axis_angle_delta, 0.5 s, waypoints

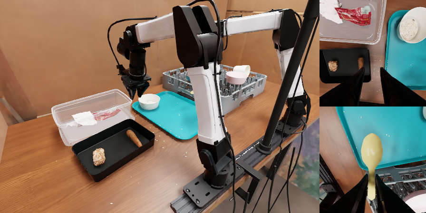R 294 -9 161, 1 1 -100, 99 -11 1, 13. L 401 294 165, 20 3 -98, 12 -99 0, 35. Camera -173 564 475, 72 -49 -50, -57 -82 -1

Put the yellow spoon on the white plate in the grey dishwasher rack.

right position: 7.6 -8.1 1.9; rotation: 0.23 -0.93 0.27 4.2; gripper: 0.0
left position: 9.0 -6.9 -2.9; rotation: -0.21 -0.78 0.58 20.8; gripper: 3.4
